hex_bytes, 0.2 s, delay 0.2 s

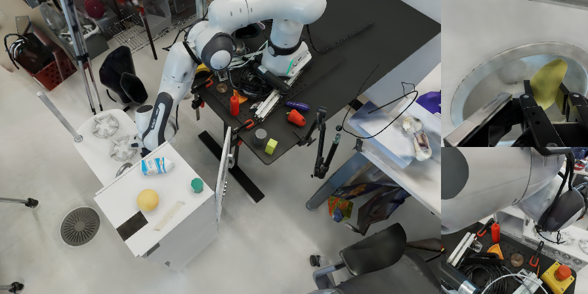R -319 1254 504, -2 91 -42, 80 -24 -56, 29. Camera 1535, 0 89 45, 100 0 0

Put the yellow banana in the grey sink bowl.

800800800800800800F18
